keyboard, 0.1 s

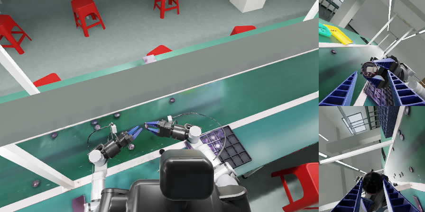R -78 1044 556, -94 5 33, -4 97 -25, 42. L -125 1026 531, 73 -10 67, 43 -70 -57, 61. Camera 1292, 0 83 56, 100 0 0

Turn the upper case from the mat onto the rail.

R> a2 f9 s7 i3 q2 l2 x12 L> d1 f8 s12 j1
